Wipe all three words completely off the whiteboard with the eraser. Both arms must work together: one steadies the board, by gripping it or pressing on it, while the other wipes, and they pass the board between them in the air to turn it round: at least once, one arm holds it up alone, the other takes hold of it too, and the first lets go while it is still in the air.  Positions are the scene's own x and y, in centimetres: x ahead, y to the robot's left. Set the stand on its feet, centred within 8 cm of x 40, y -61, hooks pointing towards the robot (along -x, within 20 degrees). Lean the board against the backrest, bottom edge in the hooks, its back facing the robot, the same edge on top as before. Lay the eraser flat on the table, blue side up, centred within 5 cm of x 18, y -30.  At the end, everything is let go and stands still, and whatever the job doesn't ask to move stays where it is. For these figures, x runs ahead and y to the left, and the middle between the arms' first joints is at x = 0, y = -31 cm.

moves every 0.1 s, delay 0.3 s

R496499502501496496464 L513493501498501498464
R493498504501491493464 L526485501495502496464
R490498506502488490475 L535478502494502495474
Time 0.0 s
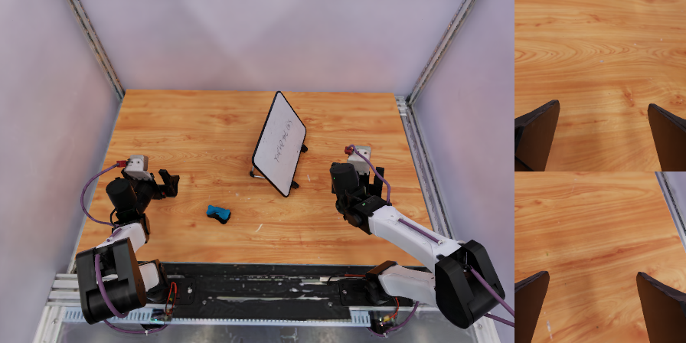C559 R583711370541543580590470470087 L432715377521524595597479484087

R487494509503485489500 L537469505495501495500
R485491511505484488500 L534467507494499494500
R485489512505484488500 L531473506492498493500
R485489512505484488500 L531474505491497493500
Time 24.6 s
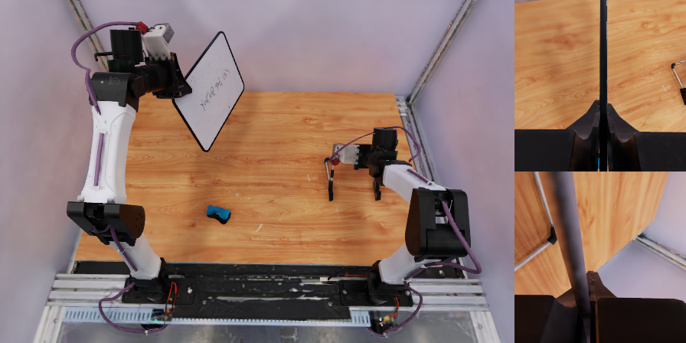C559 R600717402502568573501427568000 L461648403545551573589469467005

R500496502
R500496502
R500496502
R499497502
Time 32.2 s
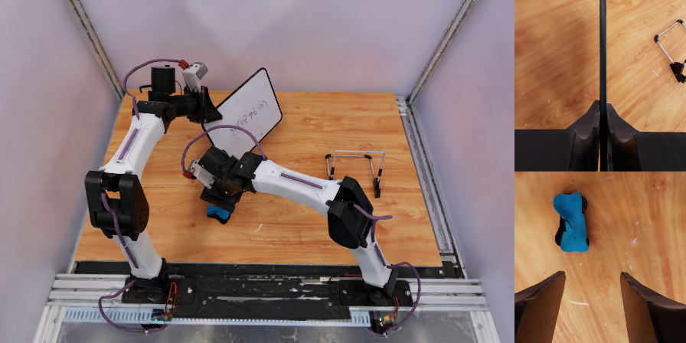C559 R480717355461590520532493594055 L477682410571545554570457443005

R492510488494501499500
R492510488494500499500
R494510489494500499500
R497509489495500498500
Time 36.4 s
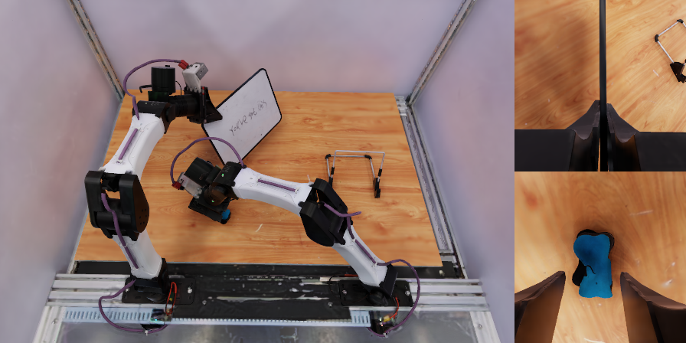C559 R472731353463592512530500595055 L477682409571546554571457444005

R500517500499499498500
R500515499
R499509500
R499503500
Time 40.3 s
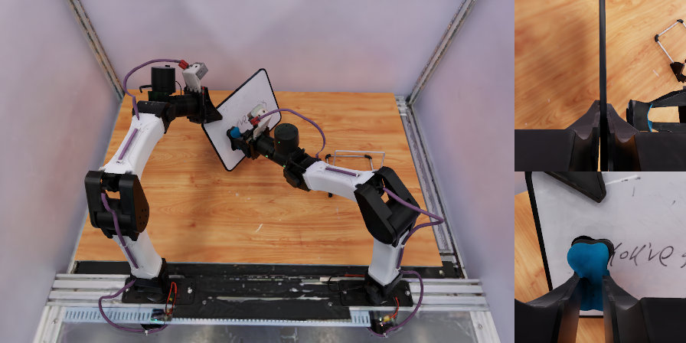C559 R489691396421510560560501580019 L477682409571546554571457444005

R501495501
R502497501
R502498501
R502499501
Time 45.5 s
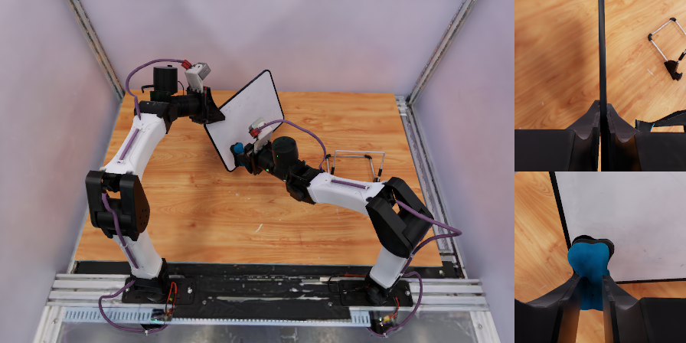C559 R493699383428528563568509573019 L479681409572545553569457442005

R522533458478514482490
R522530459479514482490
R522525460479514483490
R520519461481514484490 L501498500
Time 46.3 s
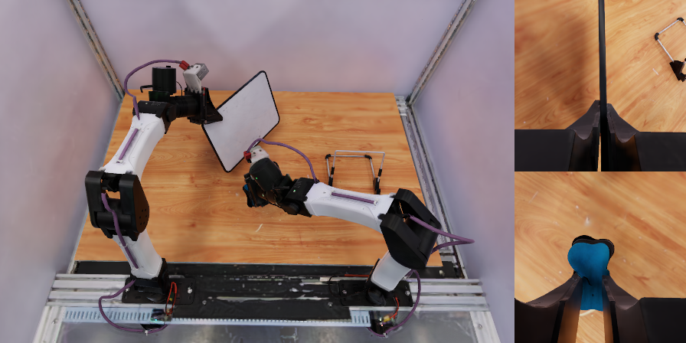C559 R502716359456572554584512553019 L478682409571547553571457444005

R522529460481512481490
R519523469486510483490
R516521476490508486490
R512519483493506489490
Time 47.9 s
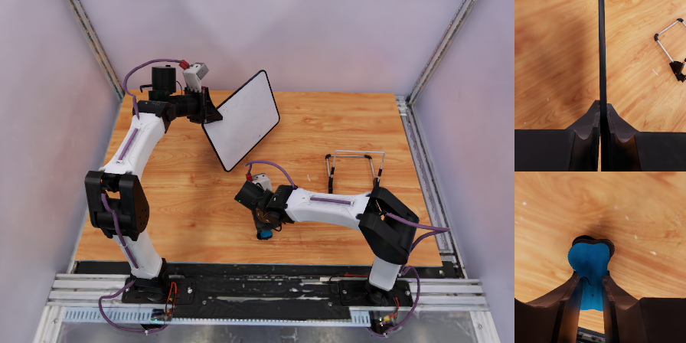C559 R509732342483592535594505533019 L478682409571546554571457444005

R505509494499499495490
R506509494499499495490
R506509494499499495490
R506508495499499495490
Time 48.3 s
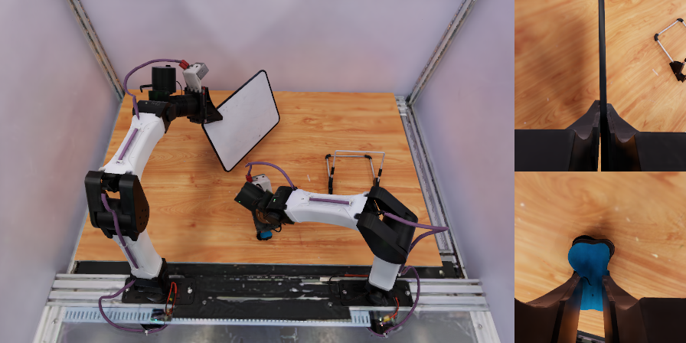C559 R509733342483592535594505533019 L478682409571546554571457444005

R506506496500500495490
R505503498500500496490
R505501500
R504500500
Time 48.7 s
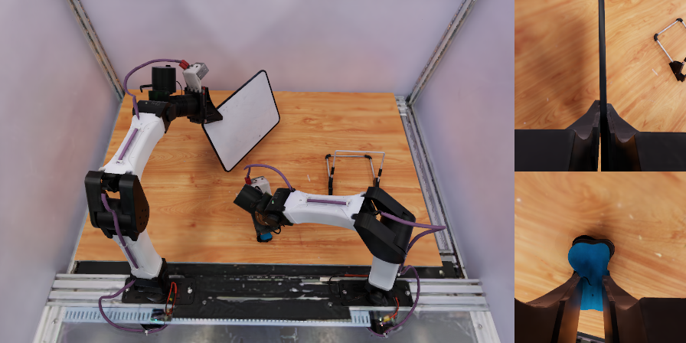C559 R509735340484593534594503534019 L478682409571546553571457444005

R503500501
hold
hold
hold
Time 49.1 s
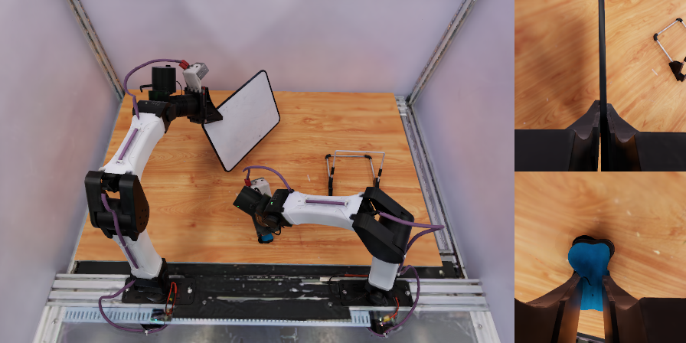C559 R510736340486593534594501534019 L478682409571546553570457444005

R499499501
R499499501
R499499501
R499499501
R498499501
R498499501
R498499501500500501537
R498499501500500501537
R498499501500500501533
R498498501
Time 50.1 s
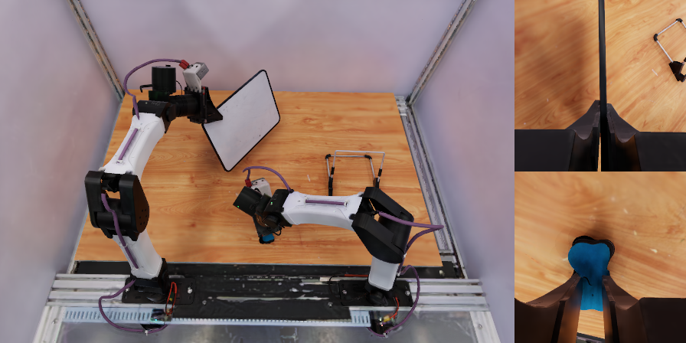C559 R511736340487593534594500534022 L478681409571546554570457443005

R498498501
R498498500
R498498500
R498483500
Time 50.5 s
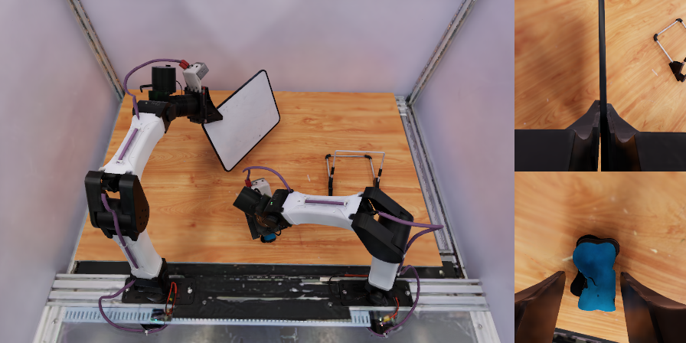C559 R511736340487593534594500534055 L478681409571546554570457443005

R499468501
R500460500
R510455502500504503500 L507500487504499505496
R521454502499507505500 L513499475507499509496
R525458503498508505500 L514500468509498512496
R530461507498511507500 L516497460510498513496
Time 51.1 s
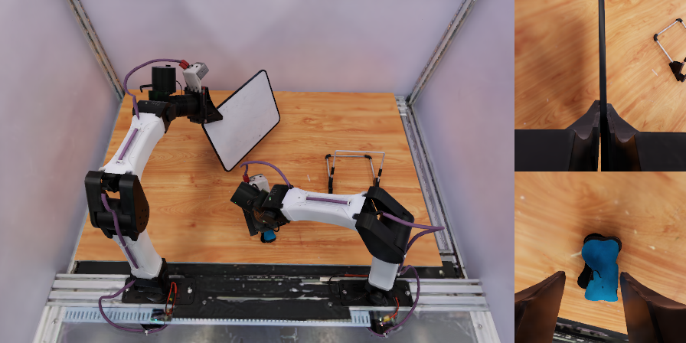C559 R509728341487593535594501534055 L478681409571546554570457443005

R533465508497513509500 L512492463513496514496
R537467508496514510500 L507494467514494515496
R529477503496511508500 L501498478511493512496
R529480500495511507500 L501501478510493513496
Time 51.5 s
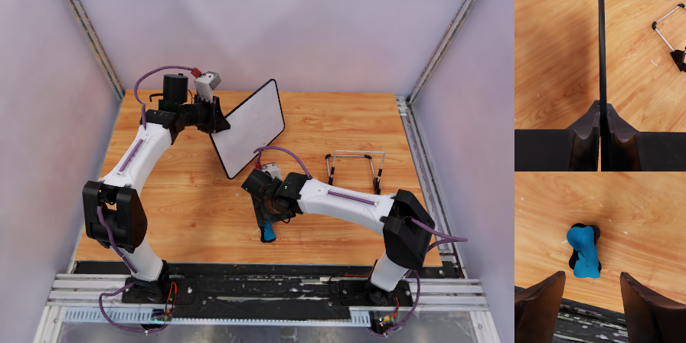C559 R517717344485592536597506525055 L486681398569548554572468438005

R529483499494511507500 L501503476510493514496
R533480501493513509500 L503505472511492515496
R534471506494516511500 L507502464513493516496
R529466505495516512500 L506499463515492517496
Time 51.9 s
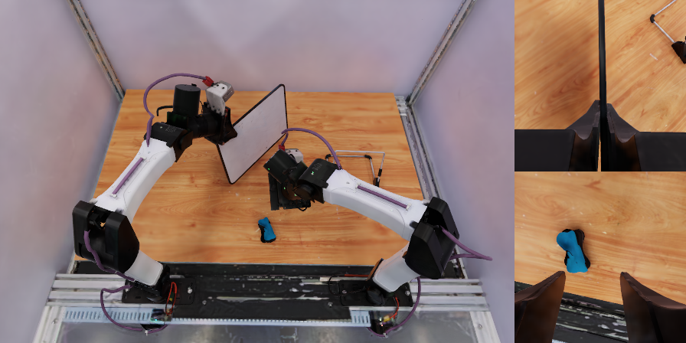C559 R525708348482591537598514513055 L490680390563550559575482436005

R520468503495513511500 L501499471514491516496
R513464505496514513500 L499500472515490516496
R510461507496515514500 L497502472515489517496
R507464505496514513500 L494505475513488517496
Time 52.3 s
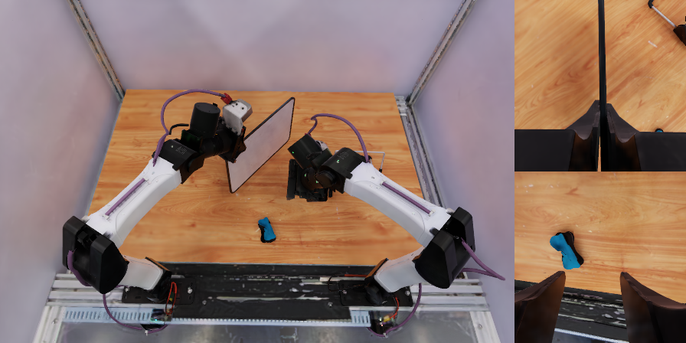C559 R535700353480591537597523495055 L498679377559551563573499432005

R504460506496515513500 L496503473514488517496
R502460506495516513500 L494502473515487518496
R501464505495515512500 L489504476514487517496
R500467508494516512500 L489504473514487518496
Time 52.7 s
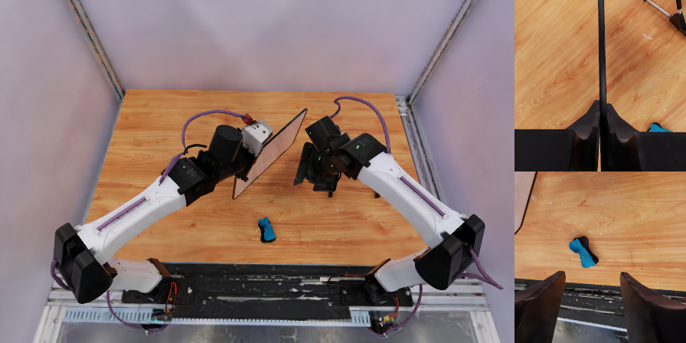C559 R538690357477589538593532482055 L505678367555550567572513432005

R500470507492516512500 L488504473515486519496
R499472507493515511500 L485504478515485519496
R491473511494514511500 L482504489512486515496
R483476512494512510500 L478503503509486511496
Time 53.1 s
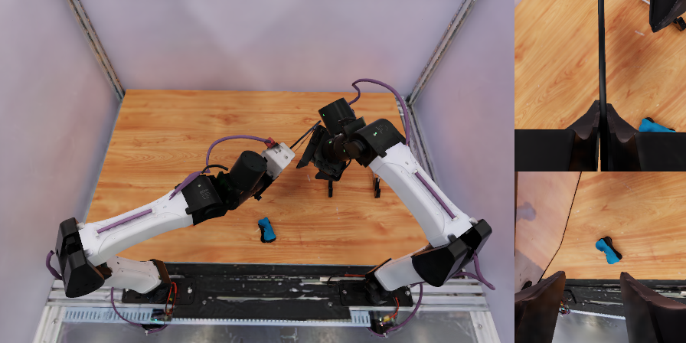C559 R538676361472587542584543466055 L511677355549547573569531434005

R472486517494509507500 L474500512507485507496
R466496517495505505500 L476499511506487505496
R472504509496503503500 L479499509505488505496
R479512506497501502500 L480500509505489505496
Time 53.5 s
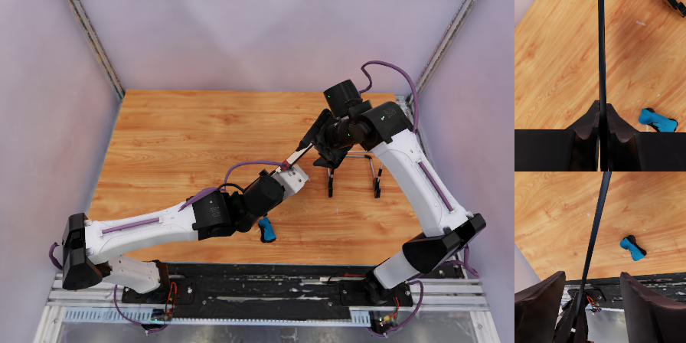C559 R535667367470585544574549454055 L513678349544547577567541437005

R487512507 L481500508504490504496
R489513511 L485499507504492503496
R490514510 L488499505503494502496
R490516509 L491500504503495502496
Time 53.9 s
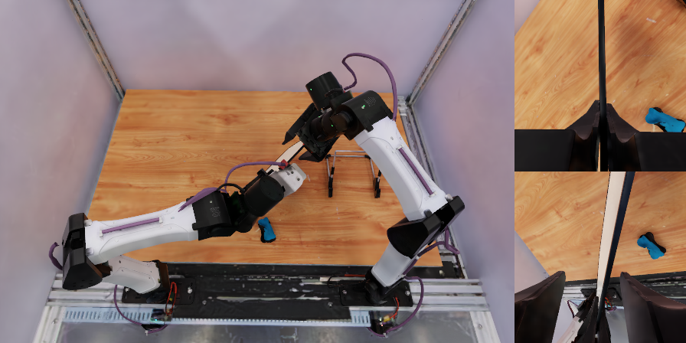C559 R528669370469586541572549451055 L511678350539546580568543441005

R491515508 L494500502502497501496
R491514507 L496501501
R491514507 L498502500
R491513507 L499503499
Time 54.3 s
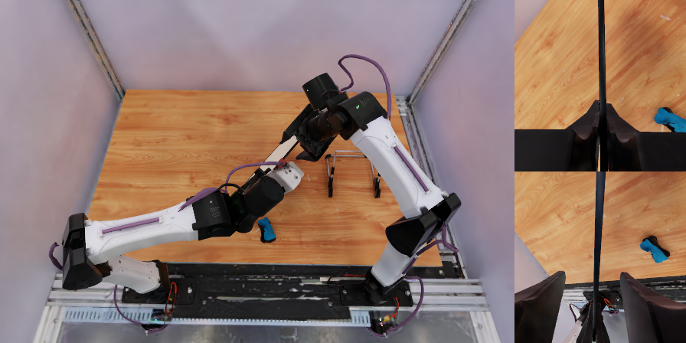C559 R527672372470586541572549451055 L508678351534544583571546446005

R491513507 L500502499
R491514507
R492512506 L501498499
R493509504 L501498499
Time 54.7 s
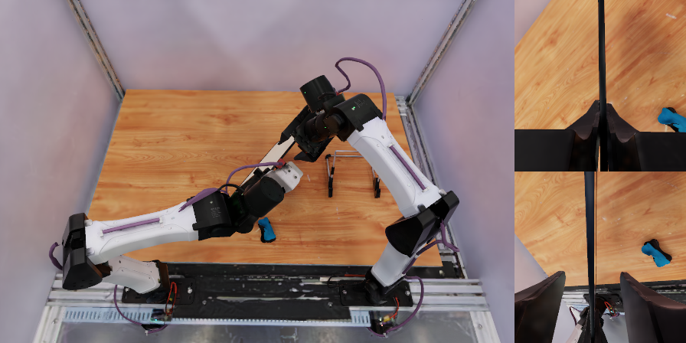C559 R526674373469586541572549451055 L507679351533544583571547447005

R494507503
R495506502
R495506501
R495506501
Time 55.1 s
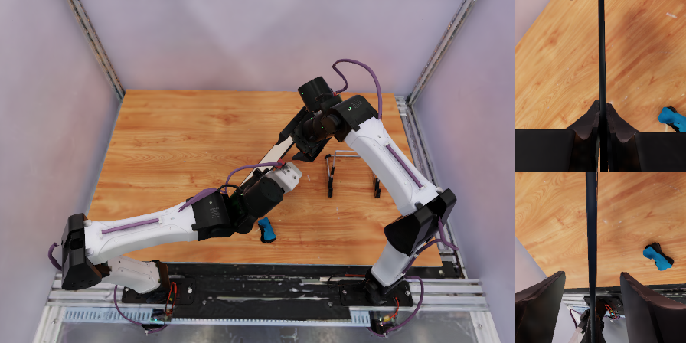C559 R525676374469586541572549451055 L507678351533544583571546447005

R496505501
R497503501
R499501501
hold
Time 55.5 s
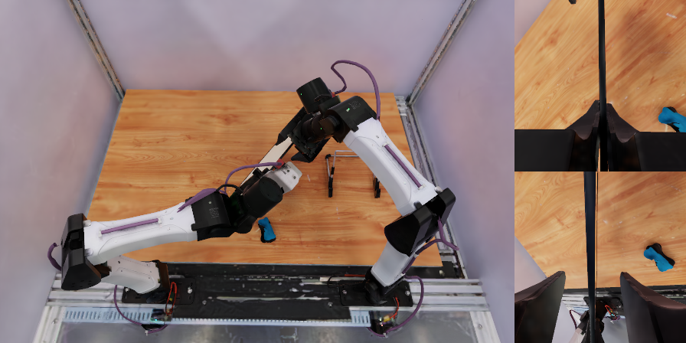C559 R524677374469586541572549451055 L507678351533544583571546447005

hold
hold
hold
hold
